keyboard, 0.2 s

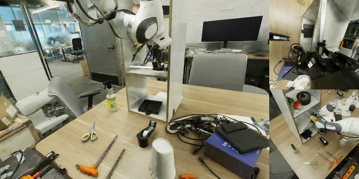R 120 200 736, 15 88 44, 31 -47 83, 30. Camera 563, -3 41 91, 100 7 0

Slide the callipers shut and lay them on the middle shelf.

> x30
